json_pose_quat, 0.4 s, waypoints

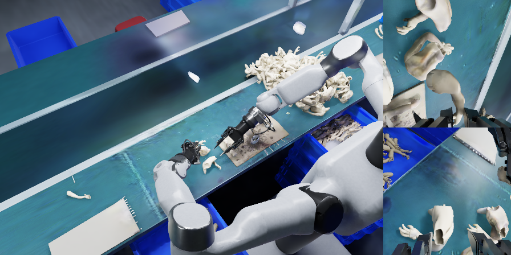R 422 181 71, -4 86 -50, 81 33 49, 40. L 469 253 129, 45 -70 -55, 82 7 57, 12. Camera -40 591 1137, 49 -29 -82, -53 -85 -2
{"right": {"position": [0.422, 0.181, 0.071], "rotation": [0.241, -0.382, -0.778, -0.436], "gripper": 0.040}, "left": {"position": [0.469, 0.253, 0.129], "rotation": [0.470, 0.678, 0.562, -0.060], "gripper": 0.012}}

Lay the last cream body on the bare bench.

{"right": {"position": [0.415, 0.049, 0.112], "rotation": [0.245, -0.379, -0.779, -0.434]}, "left": {"position": [0.468, 0.106, 0.097], "rotation": [0.391, 0.668, 0.619, -0.136], "gripper": 0.000}}
